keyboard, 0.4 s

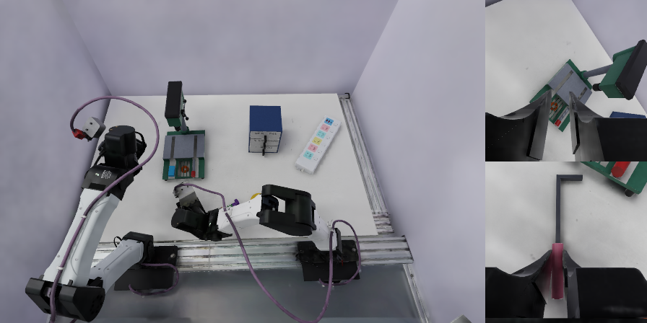R -186 924 342, -48 53 70, 82 0 57, 15. L -332 676 461, -42 44 79, 62 -50 60, 25. Camera 954, 1 86 51, 100 -1 0

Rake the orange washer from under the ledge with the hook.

R> a15 f1 w15 i1 x15 L> x1
